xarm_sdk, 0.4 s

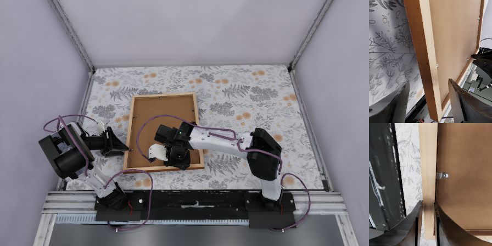R 126 48 90, -17 23 -96, 99 6 -16, 15. L 207 306 71, 29 -78 -55, 5 -57 82, 54. Camera -158 19 959, 49 2 -87, 1 -100 -2
right.set_servo_cartesian([125.9, 48.5, 90.2, -170.8, -13.5, 91.6])
right.set_gripper_position(147)
left.set_servo_cartesian([206.6, 306.4, 71.1, 124.0, -7.3, 15.3])
left.set_gripper_position(530)

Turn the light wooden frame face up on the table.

right.set_servo_cartesian([124.6, 50.1, 94.6, -170.5, -14.6, 91.6])
right.set_gripper_position(0)
left.set_servo_cartesian([216.9, 296.8, 62.6, 123.9, -8.2, 16.1])
left.set_gripper_position(540)
